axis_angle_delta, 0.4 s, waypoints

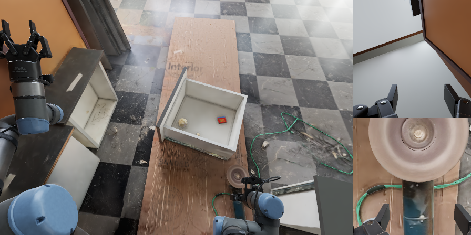R 390 -388 117, 21 1 -98, 8 -100 0, 82. L 695 437 779, 82 18 55, -31 94 16, 61. Camera 256 -72 1091, 49 5 -87, 11 -99 0

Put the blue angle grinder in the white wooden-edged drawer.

right position: 1.4 0.2 -6.3; gripper: 8.2
left position: 0.0 0.0 0.0; rotation: -0.09 -0.31 0.95 0.1; gripper: 6.0
